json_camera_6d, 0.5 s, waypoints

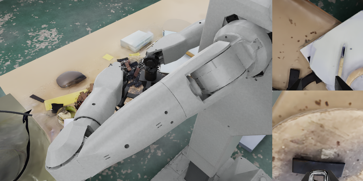R 69 -5 1341, 0 66 75, -98 -15 13, 17. L -76 72 1182, 0 65 76, -32 72 -62, 32. Camera 1049, 0 -65 -76
{"right": {"position": [0.069, -0.005, 1.341], "rotation": [-0.201, 0.737, -0.646, -0.980, -0.151, 0.133], "gripper": 0.017}, "left": {"position": [-0.076, 0.072, 1.182], "rotation": [0.947, 0.246, -0.206, -0.321, 0.718, -0.618], "gripper": 0.032}}

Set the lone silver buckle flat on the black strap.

{"right": {"position": [0.069, -0.001, 1.348], "rotation": [-0.203, 0.740, -0.642, -0.979, -0.150, 0.137], "gripper": 0.010}, "left": {"position": [-0.076, 0.071, 1.182], "rotation": [0.947, 0.246, -0.205, -0.320, 0.718, -0.619], "gripper": 0.032}}
